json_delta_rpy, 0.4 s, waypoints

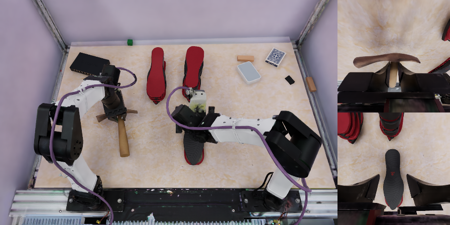R 280 -48 65, 72 -1 -70, -1 -100 0, 87. L 311 243 58, 19 -2 -98, 26 -96 7, 23. Camera -165 15 956, 49 3 -87, 1 -100 -3

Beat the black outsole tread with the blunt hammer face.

{"right": {"position": {"x": 0.9, "y": 1.3, "z": -11.4}, "rotation": {"roll": 0.1, "pitch": 0.1, "yaw": 0.0}, "grip": 1.00}, "left": {"position": {"x": -1.3, "y": -0.5, "z": -11.1}, "rotation": {"roll": -0.8, "pitch": -0.2, "yaw": 0.0}, "grip": 0.00}}
